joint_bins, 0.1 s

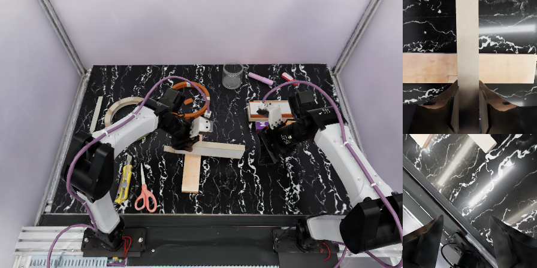R joints 12 75 68 -65 -31 -20, 217 -177 180, 15 56 -82, 64 -69 -35, 62. L joints -30 101 76 -45 33 56, 296 61 103, -3 -61 -79, -100 3 1, 22. Camera -174 7 949, 52 2 -85, 1 -100 -2

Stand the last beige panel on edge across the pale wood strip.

128 128 128 128 128 128 181 128 129 126 131 128 128 0
